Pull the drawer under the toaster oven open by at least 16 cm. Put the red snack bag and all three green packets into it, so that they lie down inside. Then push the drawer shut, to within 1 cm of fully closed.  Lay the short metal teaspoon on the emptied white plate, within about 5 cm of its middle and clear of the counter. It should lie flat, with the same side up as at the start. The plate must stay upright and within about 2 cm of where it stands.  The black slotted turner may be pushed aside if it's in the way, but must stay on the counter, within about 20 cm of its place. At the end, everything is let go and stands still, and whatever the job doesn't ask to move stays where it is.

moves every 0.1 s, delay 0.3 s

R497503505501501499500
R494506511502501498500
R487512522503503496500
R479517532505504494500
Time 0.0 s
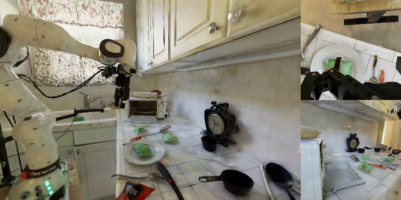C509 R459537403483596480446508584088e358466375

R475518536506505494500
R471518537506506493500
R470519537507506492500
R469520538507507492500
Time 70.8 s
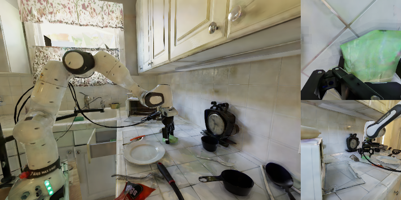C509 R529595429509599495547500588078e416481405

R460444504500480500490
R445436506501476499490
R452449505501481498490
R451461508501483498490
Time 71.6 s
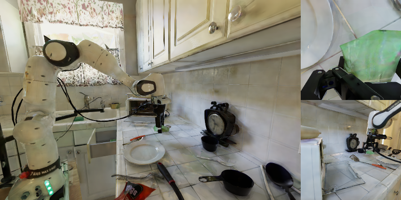C509 R511577432507600496523502597078e400471397

R458486517501484498490
R454488521501483498490
R462489517501486498490
R461489518502486497490
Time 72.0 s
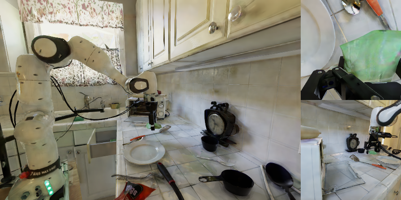C509 R500576437506600496511503599078e392468394

R460489518502485497490
R456489521502483497490
R464489517502486497490
R463489518502485497490
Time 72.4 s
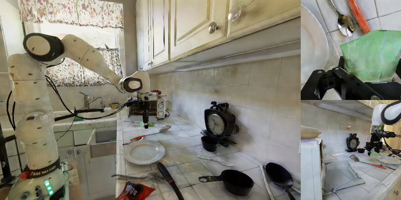C509 R490575442505600497501503600078e387466392

R462489519502485497490
R458490521502483497490
R465490518502486497490
R463490518503485497490
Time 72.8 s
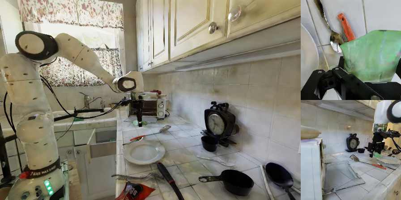C509 R480575448505600497489503599078e381465390

R462491518503484498490
R458491521503483498490
R465491518503486498490
R463492520503485498490
